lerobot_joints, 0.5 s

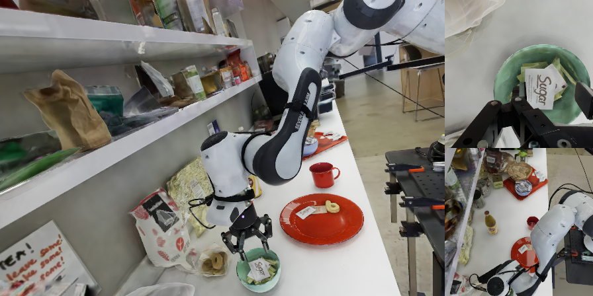R joints 6 49 29 -93 -31 133 -78, 589 342 82, 1 0 -100, -81 -59 -1, 56. Camera 346 746 537, 48 -83 -29, -87 -40 -31
{"j1.pos": 5.6, "j2.pos": 48.6, "j3.pos": 28.7, "j4.pos": -93.0, "j5.pos": -30.8, "j6.pos": 132.6, "j7.pos": -78.1, "grip.pos": 65}

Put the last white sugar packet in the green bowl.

{"j1.pos": -12.9, "j2.pos": 32.1, "j3.pos": 30.8, "j4.pos": -121.8, "j5.pos": -31.0, "j6.pos": 143.3, "j7.pos": -91.3, "grip.pos": 86}
